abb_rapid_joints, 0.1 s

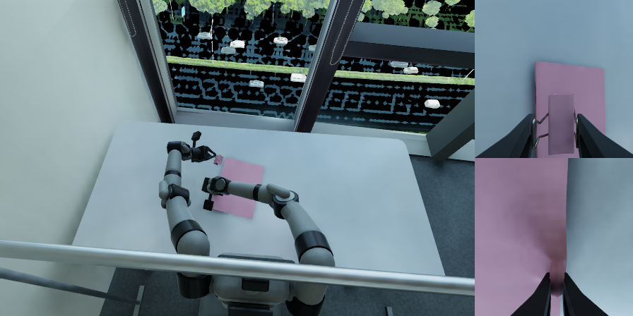R joints -57 -13 -89 -58 -46 1 -62, 447 169 40, 32 -5 -95, 18 98 1, 8. L joints -48 19 -16 -36 40 55 -47, 595 206 106, 36 -69 -63, -14 -71 69, 32. Camera -108 45 1259, 52 2 -85, 8 -100 2
T_ROB_R: MoveAbsJ [-57.1,-13.4,-88.9,-57.5,-45.7,0.5,-62.1], vmax, fine, tool0;
T_ROB_R: g_MoveTo 8.4;
T_ROB_L: MoveAbsJ [-47.6,18.8,-16.1,-35.8,40.2,55.4,-47.1], vmax, fine, tool0;
T_ROB_L: g_MoveTo 32.3;

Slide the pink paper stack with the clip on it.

T_ROB_R: MoveAbsJ [-60.1,-10.3,-90.9,-65.9,-43.3,5.7,-65.1], vmax, fine, tool0;
T_ROB_R: g_MoveTo 0.0;
T_ROB_L: MoveAbsJ [-46.8,22.6,-23.4,-39.5,51.8,53.7,-40.9], vmax, fine, tool0;
T_ROB_L: g_MoveTo 27.4;
